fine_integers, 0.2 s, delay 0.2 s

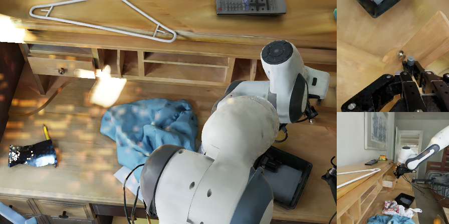R 619 -200 261, 24 -36 -90, 77 64 -5, 9. Camera -188 -26 1352, 54 14 -83, 26 -97 0
61945,-20019,26123,11436,24841,-3295,938

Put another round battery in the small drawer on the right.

63488,-19177,30287,6233,25385,-3616,41
